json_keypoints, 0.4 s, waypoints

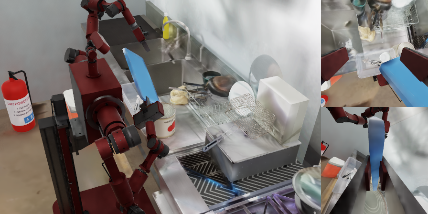R 257 11 277, 24 94 23, 73 -33 60, 11. L 392 363 404, 42 -21 -88, -20 -97 14, 92. Camera -265 -1450 1291, 31 76 -56, 92 -38 0
{"right": {"points": [227.6, -102.0, 249.9, 245.1, 16.5, 267.5, 268.2, 6.1, 286.3]}, "left": {"points": [342.2, 388.5, 510.2, 380.7, 308.8, 411.8, 403.4, 417.4, 396.4]}}

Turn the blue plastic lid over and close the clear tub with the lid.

{"right": {"points": [212.6, -54.6, 233.2, 227.8, 64.8, 232.6, 233.8, 62.5, 251.5]}, "left": {"points": [342.4, 387.5, 510.3, 381.2, 308.1, 411.6, 404.0, 416.8, 396.7]}}
